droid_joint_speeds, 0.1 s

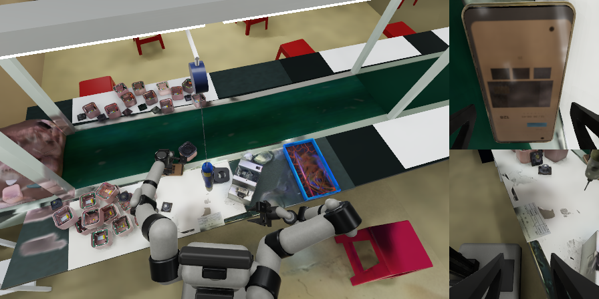R joints 25 150 -5 -145 51 -49 -19, 250 -123 192, -2 86 -50, 100 2 1, 45. L joints -34 29 -26 -62 -48 11 -79, 530 337 34, -5 8 -100, -99 -10 4, 89. Camera -82 -20 1304, 51 3 -86, 8 -100 2

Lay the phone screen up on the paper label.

[0.00, 0.00, 0.00, 0.00, 0.00, 0.00, 0.00, 0.49, -0.01, -0.01, -0.01, 0.02, -0.01, 0.01, -0.04, 0.00]
